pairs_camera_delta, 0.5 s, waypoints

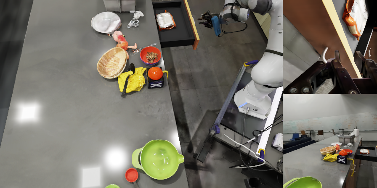R 455 -568 1462, -69 -14 71, -46 -66 -59, 28. Camera 1033, 0 -45 -89

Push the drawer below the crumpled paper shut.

position x=+8 y=+46 z=+68 rotation rx=+3.2 ry=-8.6 rz=-7.2 grip=+1
